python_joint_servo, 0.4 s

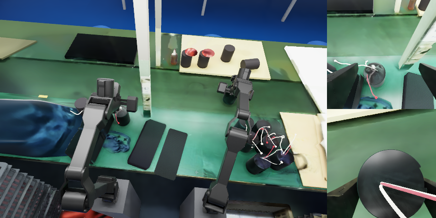R joints -13 142 128 -41 -1 0, 602 -360 74, 57 -12 -82, -22 -98 -1, 71. L joints -1 70 72 -45 0 0, 348 218 261, 74 -2 -68, -2 -100 0, 86. Camera -126 -8 934, 55 4 -83, 10 -100 2
right.servo_j([-0.226, 2.471, 2.234, -0.719, -0.012, 0.000])
right.gripper.move(0.071)
left.servo_j([-0.016, 1.222, 1.265, -0.789, 0.007, 0.005])
left.gripper.move(0.086)

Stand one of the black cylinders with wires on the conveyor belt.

right.servo_j([-0.227, 2.475, 2.193, -0.664, -0.016, -0.004])
right.gripper.move(0.045)
